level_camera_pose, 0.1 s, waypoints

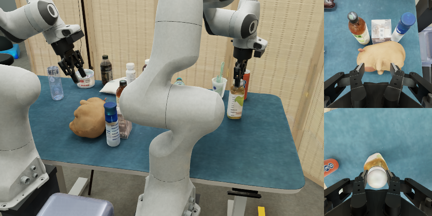R 325 537 1190, -1 100 -1, -46 -1 -89, 38. L -324 481 1111, 38 92 -9, -19 -2 -98, 55. Camera 713, 0 49 87, 100 0 0
R581634547499600499454499411038 L419620528538592491481498402055

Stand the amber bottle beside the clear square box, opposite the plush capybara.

R582627549500600500454500411000 L418617529537593493483500401055
